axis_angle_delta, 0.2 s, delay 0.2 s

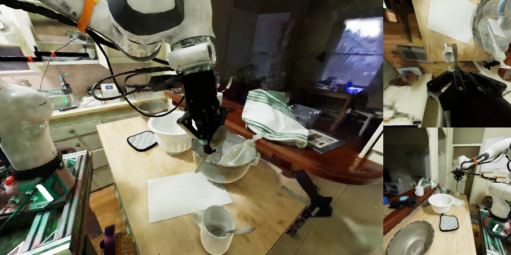R 450 -348 273, 7 -30 -95, 99 16 3, 8. Camera 282 -588 473, 40 79 -46, 90 -43 3

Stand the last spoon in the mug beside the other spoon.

position: 0.7 -10.9 -3.1; rotation: -0.99 0.07 0.07 6.0; gripper: 0.0
